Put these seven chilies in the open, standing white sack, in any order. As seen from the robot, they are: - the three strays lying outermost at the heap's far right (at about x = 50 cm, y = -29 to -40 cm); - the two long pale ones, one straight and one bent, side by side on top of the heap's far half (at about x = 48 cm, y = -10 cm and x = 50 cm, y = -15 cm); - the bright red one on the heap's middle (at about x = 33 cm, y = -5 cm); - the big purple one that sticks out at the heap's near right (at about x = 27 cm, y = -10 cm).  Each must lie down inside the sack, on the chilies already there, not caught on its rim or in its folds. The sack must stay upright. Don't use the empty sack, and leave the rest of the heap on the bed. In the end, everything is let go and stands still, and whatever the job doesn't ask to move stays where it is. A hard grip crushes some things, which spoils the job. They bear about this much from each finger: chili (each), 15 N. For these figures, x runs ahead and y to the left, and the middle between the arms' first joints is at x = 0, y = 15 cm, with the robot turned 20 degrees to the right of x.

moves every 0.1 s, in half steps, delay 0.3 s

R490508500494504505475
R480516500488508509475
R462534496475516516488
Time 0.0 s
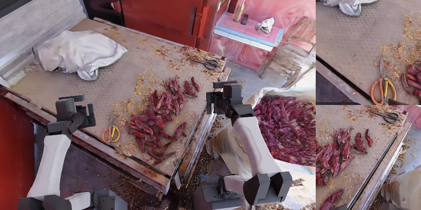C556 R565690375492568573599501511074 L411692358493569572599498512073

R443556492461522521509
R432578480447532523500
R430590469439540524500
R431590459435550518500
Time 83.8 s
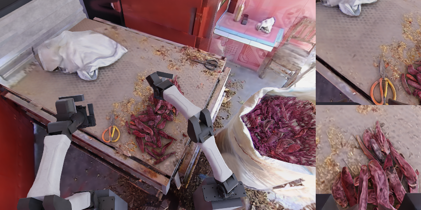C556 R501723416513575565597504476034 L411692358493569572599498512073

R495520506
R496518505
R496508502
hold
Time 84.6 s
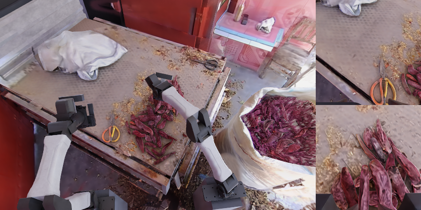C556 R500726417514575565597504475034 L411692358493569572599498512073

R499508514506502499500
R500518530510502497500
R499534544516504495500
R500552553518504493500
R501558544510504493500
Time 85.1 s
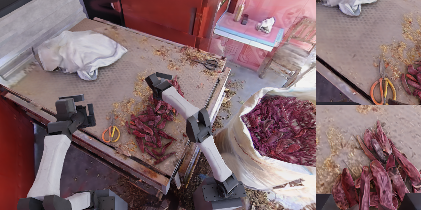C556 R500725418514574566597505475034 L411692358493569572599498512073

R505562529503502492500
R508556516498500493500
R507544510
R507522510
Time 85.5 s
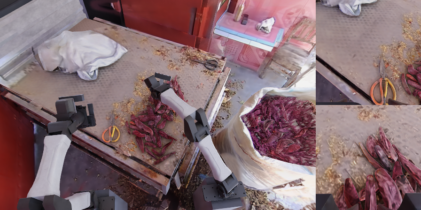C556 R498731424516568571596506472034 L411692358493569572599498512073

R507514508
R512516504
R514518501494498495500
R516520499494498495495
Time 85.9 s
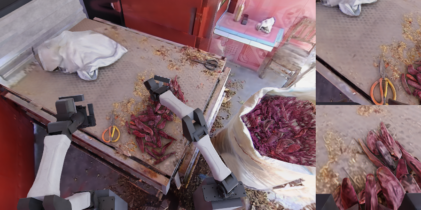C556 R498736425517568572596506472034 L411692358493569572599498512073

R514520498494498495495
R508518496494498495495
R508516496495498496495
R508514496495498496495
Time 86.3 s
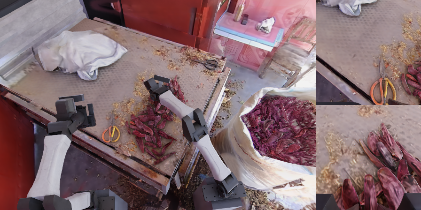C556 R498736426517567572596507472030 L411692358493569572599498512073

R507506498497498498495
R507504498498500499495
R505504496497500500495
R502504497497500500495
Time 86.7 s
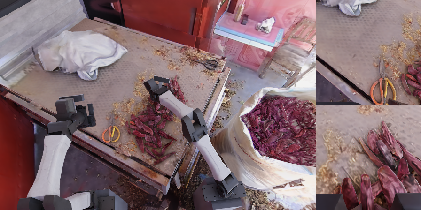C556 R498737425517568571596505473022 L411692358493569572599498512073

R502502497497500500495
R502502497497500500495
R501502496497500500508
R501502496
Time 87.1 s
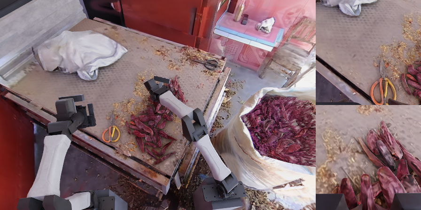C556 R498738426517568571596504473020 L411692358493569572599498512073

R501502496
R501502496
R501502496
R501502496
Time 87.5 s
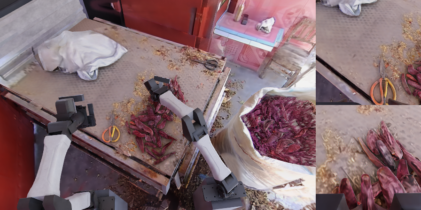C556 R498738426517568571596504473020 L411692358493569572599498512073

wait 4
R497476500503500502500
R496452502506500505500
R494410501511500509500
R496368499516498512500
R512322481514498508500
R524282468514498508500
R562272469512504507500
R595278475512506507500
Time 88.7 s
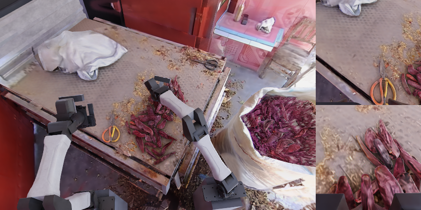C556 R499737424518570569596502473020 L411692358493569572599498512073

R635312482509512505500
R659346486509516502500
R664378477506516499500
R658398465503514500500
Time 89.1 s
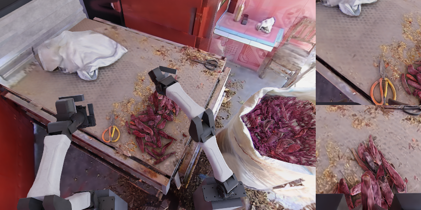C556 R509710418518570569596504471020 L411692358493569572599498512073

R645404455504512501500
R640400449506512502500
R644402447509512502500
R649406448512514501500
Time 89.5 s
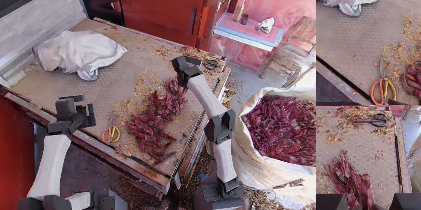C556 R537695415528572564591502459020 L411692358493569572599498512073

R653418452512514501500
R656428458512516501500
R656430474516514499500
R656432484517514498500
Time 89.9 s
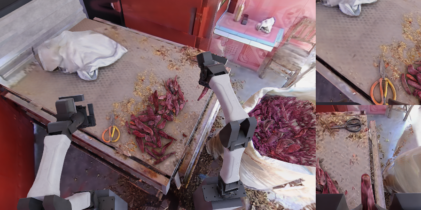C556 R563686406534573559586501449020 L411692358493569572599498512073

R659438491518512496500
R658440498519510495500
R658436501522510491500
R660434505523508490500
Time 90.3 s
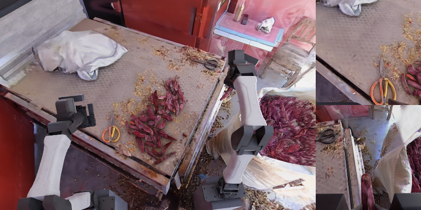C556 R592681400541574553577502437020 L411692358493569572599498512073

R662444503523508487500
R665462498518506486500
R662470486514506485500
R663462482516506482500
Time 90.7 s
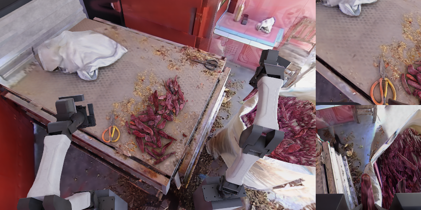C556 R619677394548573549569503427020 L411692358493569572599498512073

R663454472519506479500
R665450466520506475500
R672446463522506469500
R681444465524506463500
